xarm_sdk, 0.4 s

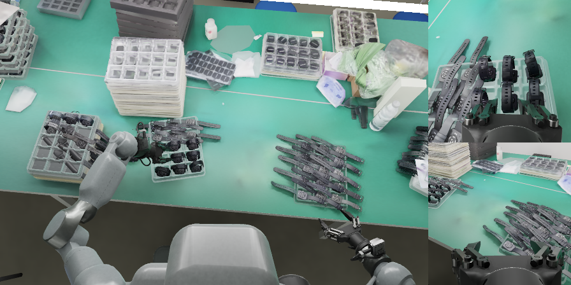R 293 -452 223, 75 31 -59, 38 -93 0, 89. L 586 148 76, 24 -54 -80, -97 -16 -18, 38. Camera 9 -21 1414, 43 -1 -90, 0 -100 1
right.set_servo_cartesian([292.8, -451.8, 222.9, -179.5, -53.9, 21.9])
right.set_gripper_position(850)
left.set_servo_cartesian([585.6, 148.2, 76.2, -167.5, -34.5, -87.8])
left.set_gripper_position(362)

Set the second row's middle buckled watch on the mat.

left.set_servo_cartesian([591.3, 135.2, 58.4, -167.5, -34.3, -87.4])
left.set_gripper_position(366)
